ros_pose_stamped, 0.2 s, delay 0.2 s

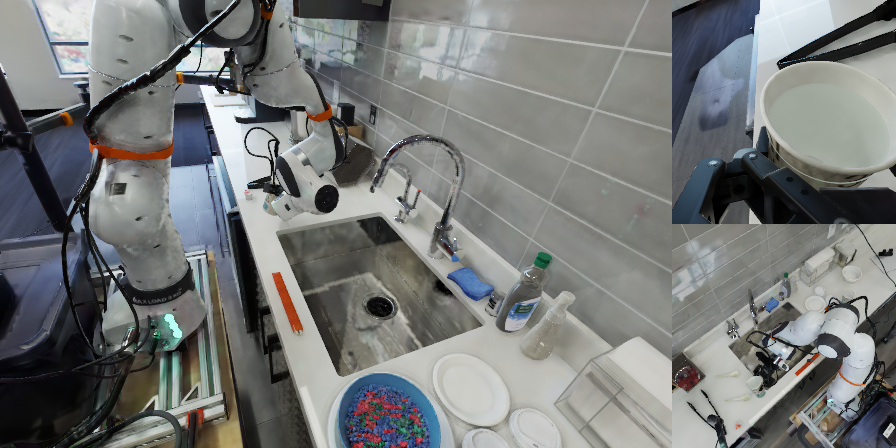R 333 340 128, -13 91 -40, 93 -2 -36, 79. Camera 129 -602 657, 33 76 -56, 93 -36 5
pose: {position: {x: 0.3335, y: 0.3403, z: 0.1280}, orientation: {x: -0.662, y: -0.510, z: -0.269, w: 0.479}}
gripper: {position: 0.0792}

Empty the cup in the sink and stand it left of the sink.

pose: {position: {x: 0.3063, y: 0.3666, z: 0.1180}, orientation: {x: -0.591, y: -0.614, z: -0.349, w: 0.390}}
gripper: {position: 0.0789}
